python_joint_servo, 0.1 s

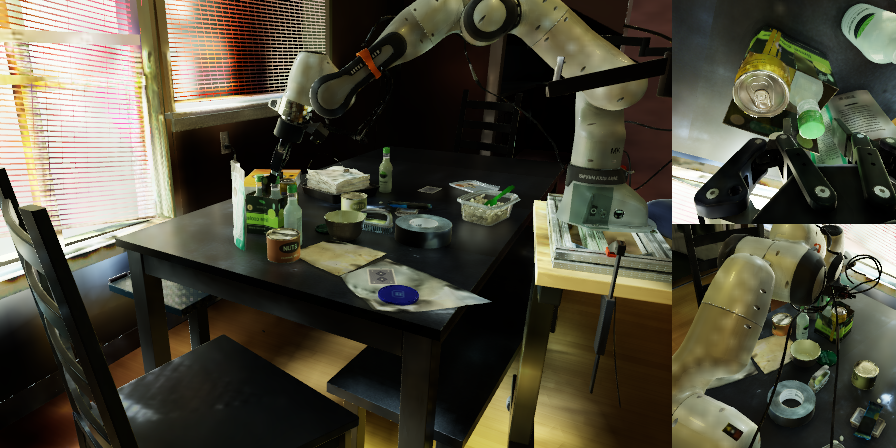R joints 8 50 3 -78 -2 147 -3, 806 154 166, 32 9 -94, -27 96 0, 45. Camera 200 1341 478, 32 -89 -32, -94 -34 0
arm.servo_j([0.138, 0.873, 0.057, -1.364, -0.039, 2.573, -0.056])
arm.gripper.move(0.045)

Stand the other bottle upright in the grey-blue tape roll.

arm.servo_j([0.185, 0.743, 0.047, -1.402, -0.050, 2.350, 0.001])
arm.gripper.move(0.056)
